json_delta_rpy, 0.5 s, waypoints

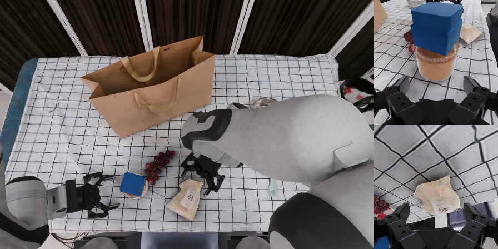R 234 -59 54, -51 39 -77, -61 -79 0, 85. L 214 214 40, 23 -83 -50, -96 -27 -1, 85. Camera 131 -28 860, 37 -1 -93, -1 -100 0

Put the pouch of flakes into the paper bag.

{"right": {"position": {"x": -3.1, "y": 5.2, "z": -20.4}, "rotation": {"roll": 0.1, "pitch": 0.2, "yaw": -0.7}}, "left": {"position": {"x": -0.3, "y": -0.2, "z": 0.2}, "rotation": {"roll": 0.0, "pitch": 0.0, "yaw": 0.1}, "grip": 1.00}}
